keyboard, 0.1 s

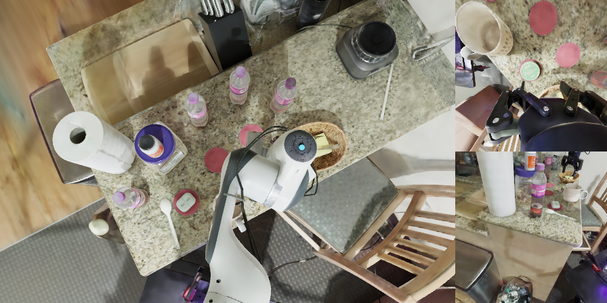R 136 982 120, -4 100 0, 13 0 99, 86. Camera 1079, 0 99 16, 100 0 0

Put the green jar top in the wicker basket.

> a2 f3 s3 q1
